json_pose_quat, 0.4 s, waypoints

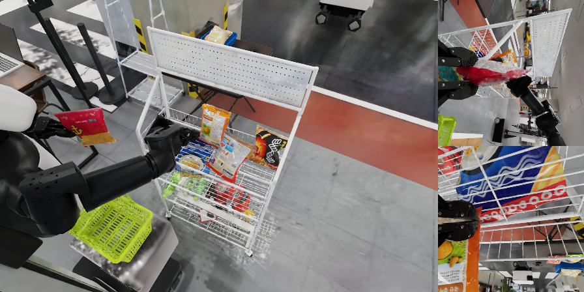R 661 -167 62, 76 -10 -64, 64 -8 77, 0. L 303 191 272, 53 -83 -18, -84 -53 -3, 16. Camera -28 -662 1043, 54 29 -79, 47 -88 0
{"right": {"position": [0.661, -0.167, 0.062], "rotation": [0.321, 0.679, 0.599, 0.277], "gripper": 0.000}, "left": {"position": [0.303, 0.191, 0.272], "rotation": [0.299, 0.667, -0.379, 0.568], "gripper": 0.016}}

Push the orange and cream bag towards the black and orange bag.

{"right": {"position": [0.664, -0.218, 0.062], "rotation": [0.331, 0.709, 0.565, 0.261]}, "left": {"gripper": 0.000}}
